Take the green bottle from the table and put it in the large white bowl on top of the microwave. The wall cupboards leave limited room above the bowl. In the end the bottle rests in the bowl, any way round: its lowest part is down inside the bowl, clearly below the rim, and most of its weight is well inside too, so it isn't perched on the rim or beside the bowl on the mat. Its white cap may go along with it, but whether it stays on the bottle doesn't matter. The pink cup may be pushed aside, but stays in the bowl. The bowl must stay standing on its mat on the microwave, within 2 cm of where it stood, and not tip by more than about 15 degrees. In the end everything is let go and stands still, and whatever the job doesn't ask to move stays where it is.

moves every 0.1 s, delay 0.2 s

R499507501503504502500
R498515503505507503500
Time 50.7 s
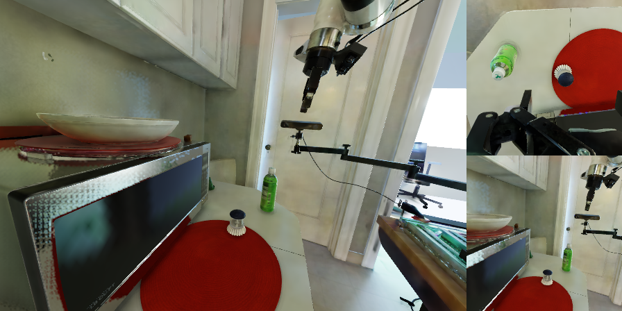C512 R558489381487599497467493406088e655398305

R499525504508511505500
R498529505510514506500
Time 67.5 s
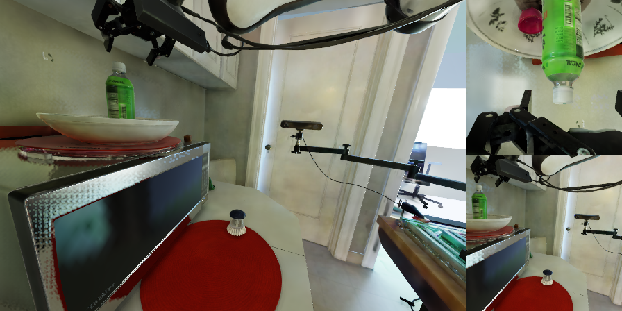C512 R433467357433557548442500418088e593425331

hold
hold
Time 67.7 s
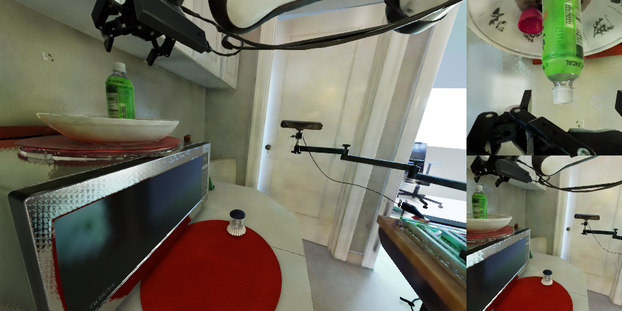C512 R433467357433557548442500418088e593425331

done
